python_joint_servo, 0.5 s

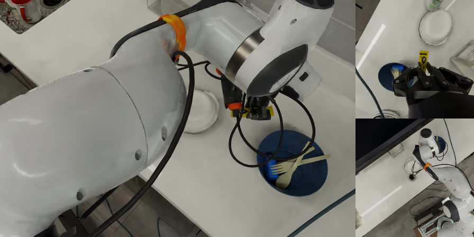R joints -34 36 29 -80 -18 112 39, 696 -153 125, 0 0 -100, 66 75 0, 24. Camera 340 -264 731, 31 33 -89, 72 -69 0
arm.servo_j([-0.593, 0.635, 0.506, -1.401, -0.311, 1.955, 0.685])
arm.gripper.move(0.024)

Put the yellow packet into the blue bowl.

arm.servo_j([-0.671, 0.775, 0.478, -1.227, -0.358, 1.923, 0.280])
arm.gripper.move(0.000)
